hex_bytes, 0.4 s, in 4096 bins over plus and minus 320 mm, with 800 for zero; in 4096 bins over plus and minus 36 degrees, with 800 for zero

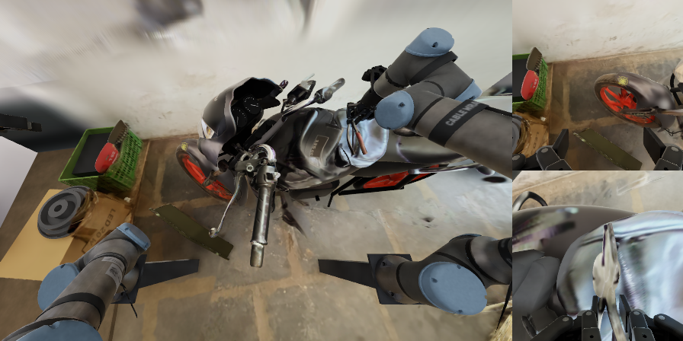R 377 535 480, -8 99 14, 99 9 -9, 28. L -608 333 292, -2 86 50, 100 1 2, 87. Camera 1567, -2 90 44, 100 2 0

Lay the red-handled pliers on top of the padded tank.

7FF8017FC800800800FFD800800800800800800000
